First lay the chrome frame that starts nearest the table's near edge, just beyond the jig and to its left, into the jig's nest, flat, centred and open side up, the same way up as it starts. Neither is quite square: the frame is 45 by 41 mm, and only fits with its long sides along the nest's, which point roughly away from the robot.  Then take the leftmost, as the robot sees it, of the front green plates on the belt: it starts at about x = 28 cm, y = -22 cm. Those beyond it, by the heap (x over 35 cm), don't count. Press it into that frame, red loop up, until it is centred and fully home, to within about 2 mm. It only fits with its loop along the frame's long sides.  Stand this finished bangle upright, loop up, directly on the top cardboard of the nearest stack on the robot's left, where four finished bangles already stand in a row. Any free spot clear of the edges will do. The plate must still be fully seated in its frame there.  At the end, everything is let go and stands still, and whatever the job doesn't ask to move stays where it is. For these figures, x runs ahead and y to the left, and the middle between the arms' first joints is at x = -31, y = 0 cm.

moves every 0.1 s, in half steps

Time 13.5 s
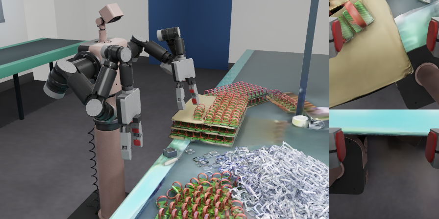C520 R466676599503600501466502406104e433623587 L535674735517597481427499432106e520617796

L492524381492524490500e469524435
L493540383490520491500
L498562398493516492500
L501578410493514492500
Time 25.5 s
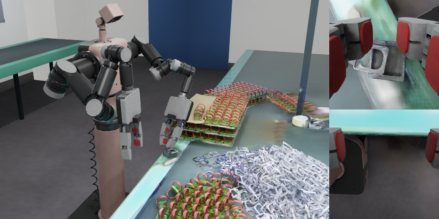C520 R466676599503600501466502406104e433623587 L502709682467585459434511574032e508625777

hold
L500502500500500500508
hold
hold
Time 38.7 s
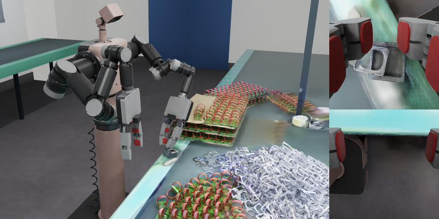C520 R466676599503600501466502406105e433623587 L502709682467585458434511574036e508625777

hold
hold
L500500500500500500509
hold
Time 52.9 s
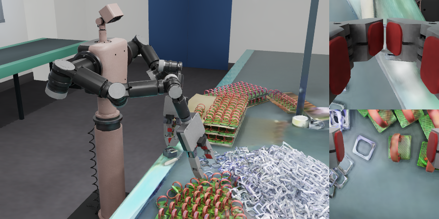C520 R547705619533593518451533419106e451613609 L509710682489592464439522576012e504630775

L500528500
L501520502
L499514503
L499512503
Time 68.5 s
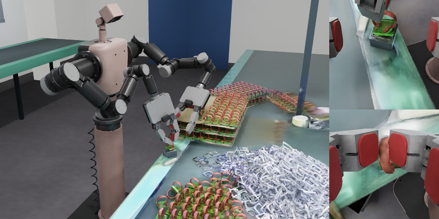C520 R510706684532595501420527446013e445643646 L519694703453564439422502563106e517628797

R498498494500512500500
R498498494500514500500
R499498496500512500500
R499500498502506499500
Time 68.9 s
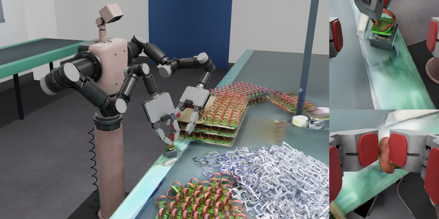C520 R510706684532595498416527453013e445643648 L519694703453564439422502563106e517628797

R500504500
hold
hold
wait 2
R499508496500506500500
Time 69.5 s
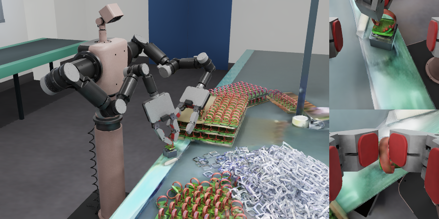C520 R510706684532595499415528455013e445643649 L519694703453564439422502563106e517628797

R498514494500512500500
R497512497500506500500
R498510501
R498510501
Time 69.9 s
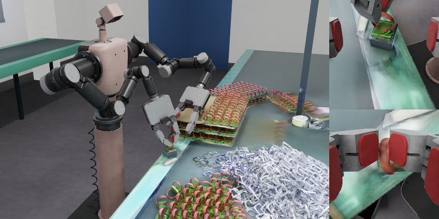C520 R510708683532595498414529458013e443645650 L519694703453564439422502563106e517628797

R498510501
R500510500
R500510500
R500514500
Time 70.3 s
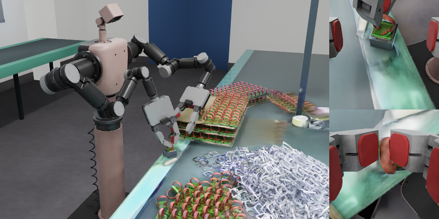C520 R510710684533595498414529458012e442647650 L519694703453564439422502563106e517628797

R497518499
R497520499
R500518500
R497514499
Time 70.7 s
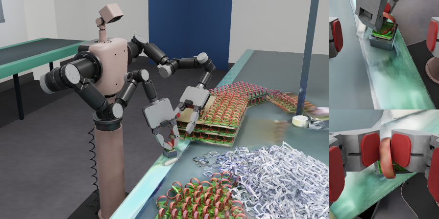C520 R511714684533594498414529458013e440649651 L519694703453564439422502563106e517628797

R497510499
R498506501498500501505
R500502500500500500505
R500498500500500500513
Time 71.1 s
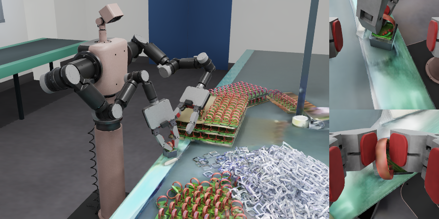C520 R511714684533594498414529458018e440649651 L519694703453564439422502563106e517628797

R500496500500500500511
R497490499500500500519
R497488497501500502516
R497470499503500503510
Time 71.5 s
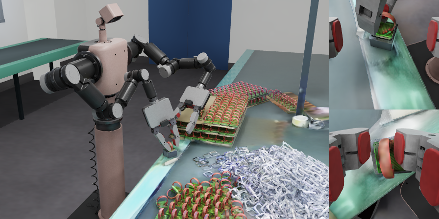C520 R509713682531595497413527458040e441648651 L519694703453564439422502563106e517628797

R496452500506500504500
R491434488510498503500
R486422475511496502500
R474450437504490500540e514498441
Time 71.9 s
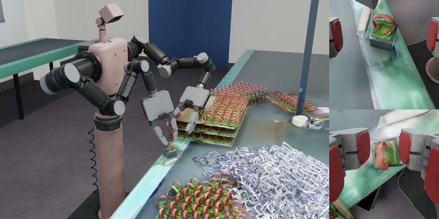C520 R506700678529596504414528457055e443645649 L519694703453564439422502563106e517628797

R464482404497484497540e499522417
R462494392492482495539
R462496403492482496524
R470496424495486498509
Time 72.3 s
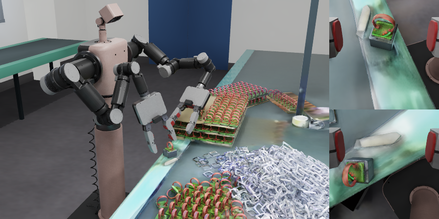C520 R499698658531595503421528445105e441650635 L519694703453564439422502563106e517628797

R478498440497492497500
R488500468
R497500491
hold
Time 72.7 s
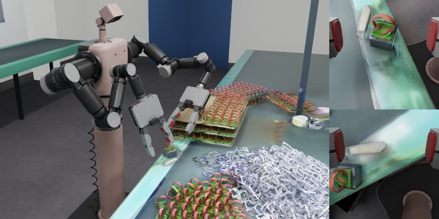C520 R496698652532595503423528443106e440652630 L519694703453564439422502563106e517628797

hold
L495506493504504492465
L490514485510506486465
L483522477514510480509
L477528472516514475500
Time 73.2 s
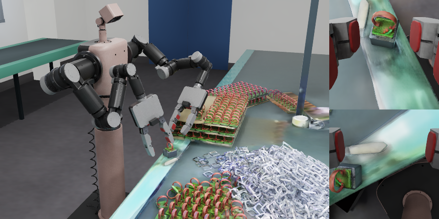C520 R496698652532595503423528443106e440652630 L517696700457572445425506566068e515629793

L473532467519518471500
L472534466520518469500
L475530469517516472500
L476528470516514475500
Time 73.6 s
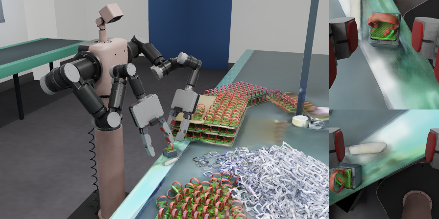C520 R496698652532595503423528443106e440652630 L511704692469587462437511577073e510625780

L480528475511510483500
L484528480505506490500
L489532487502502495500e497492491
L489534487e497490493
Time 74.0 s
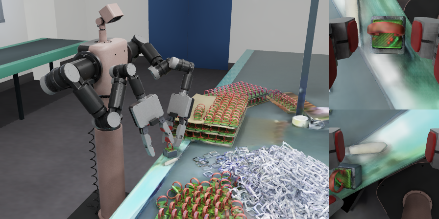C520 R496698652532595503423528443106e440652630 L509710688474591466440512579069e507623775

L493534494
L490528491
L494516496502500499481e494492489
L500504500502500499483e500488494
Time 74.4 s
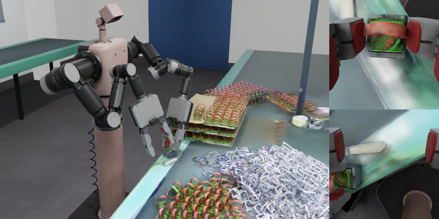C520 R496698652532595503423528443106e440652630 L507715687475591467440512579053e506623774

L502500499500502500496
L500500500500500500492
L500498500500500500507
L500496500
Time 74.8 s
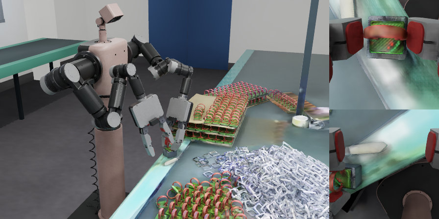C520 R496698652532595503423528443106e440652630 L507714687474591467441512580046e506622773

L500492500500500500505
L500488500
L500480500
L500474500
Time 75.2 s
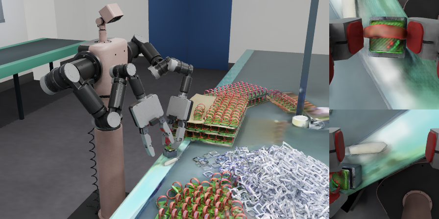C520 R496698652532595503423528443106e440652630 L507711687475591467441512580046e506621774

L502470499
L502470499
L500482500
L499494498
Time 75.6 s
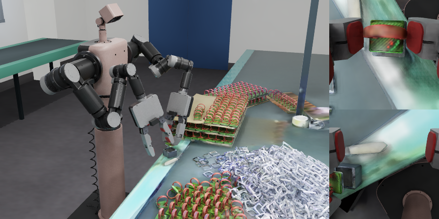C520 R496698652532595503423528443106e440652630 L508707687475591467441512580046e507618774

hold
hold
hold
hold
L507488519500496500500
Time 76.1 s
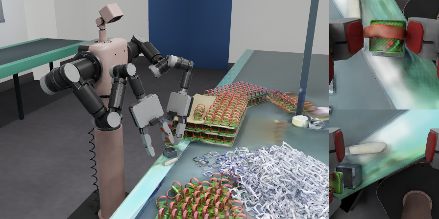C520 R496698652532595503423528443106e440652630 L508706687475591467440512579046e508619775

L513476536500490500500
L524462557500486500500
L528452575500484500500
L535446587500480500500
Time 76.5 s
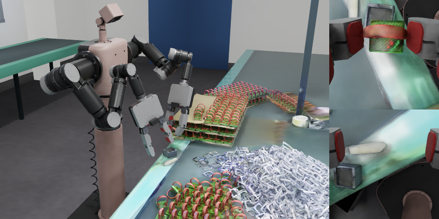C520 R496698652532595503423528443106e440652630 L512697700478591465431512572046e515625788

L537442595498478501500
L539450605498482501500
L539462609500486500500
L537476612499492498500
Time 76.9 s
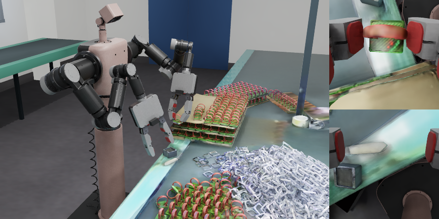C520 R496698652532595503423528443106e440652630 L520687722483591462423512563046e520628807

L536488615
L533496612
L533498605
L526504582e492510554
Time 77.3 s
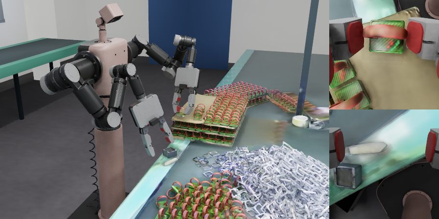C520 R496698652532595503423528443106e440652630 L527687745483591462423512562046e521630824

L519508561e491512540
L510520539
L509530524
L504526511
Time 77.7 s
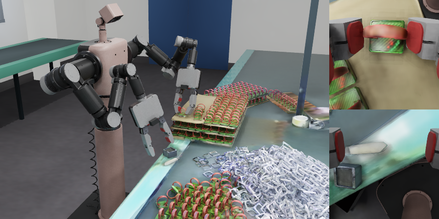C520 R496698652532595503423528443106e440652630 L528691753483591462423512563046e519633830

L501516504
L501508502
hold
hold
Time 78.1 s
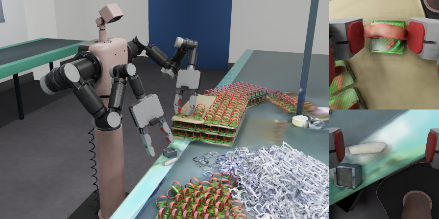C520 R496698652532595503423528443106e440652630 L529692753483591461423512562046e518634831

hold
L500502500500500500520
L500502500500500500520
L500500500500500500508
L499500503
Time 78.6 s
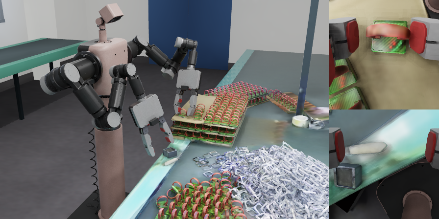C520 R496698652532595503423528443106e440652630 L529692752484590461423513562060e518634831

L502492506
L503484507
L507470512
L508460516
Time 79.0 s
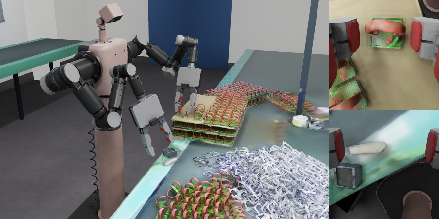C520 R496698652532595503423528443106e440652630 L530688755483591461423512562063e519631831

L509452518
L511448519
L511452519500500500540
L511456517500500500540
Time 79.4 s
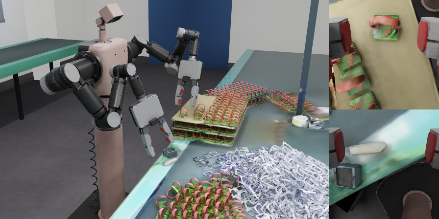C520 R496698652532595503423528443106e440652630 L532678759483591462423512562096e521624832

L507464514500500500518
L506472511
L505482507
L503490503
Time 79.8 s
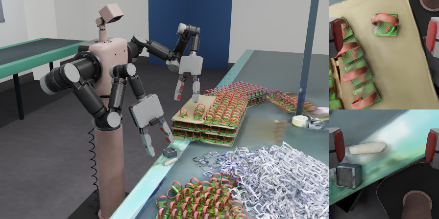C520 R496698652532595503423528443106e440652630 L533673761483591462423512562106e522620832

L501496502
hold
hold
hold
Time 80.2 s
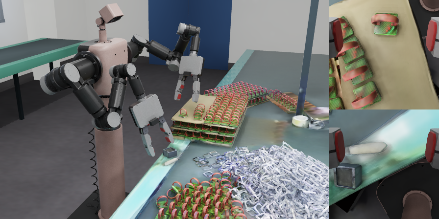C520 R496698652532595503423528443106e440652630 L533673761483591462423512562106e522620833

hold
hold
hold
hold
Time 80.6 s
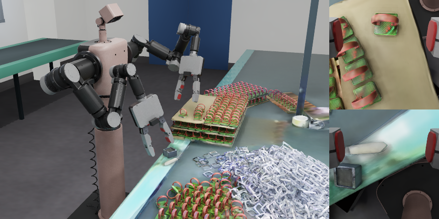C520 R496698652532595503423528443106e440652630 L533673761483591462423512562106e522620833

hold
hold
hold
hold
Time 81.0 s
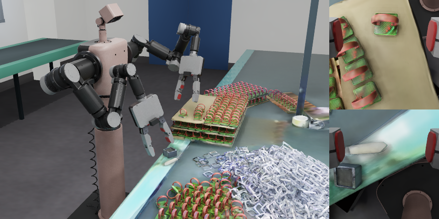C520 R496698652532595503423528443106e440652630 L533673761483591462423512562106e522620833

done
